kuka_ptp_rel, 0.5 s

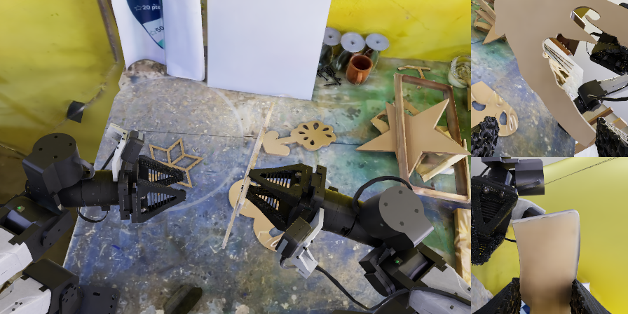R joints 43 46 25 32 -35 -65, 151 -36 329, 20 97 15, 28 -20 94, 36. L joints -22 44 25 3 55 -25, 174 89 249, 20 -97 -15, -76 -25 60, 70. Camera -79 -32 834, 47 4 -88, 9 -100 0

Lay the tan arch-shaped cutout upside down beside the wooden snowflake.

R: PTP_REL {A1 -0.14, A2 0.11, A3 0.28, A4 0.00, A5 -0.28, A6 -0.18}
R: GRIP(0.0)
L: PTP_REL {A1 -1.56, A2 5.17, A3 3.07, A4 -3.05, A5 1.25, A6 -15.88}
L: GRIP(69.6)
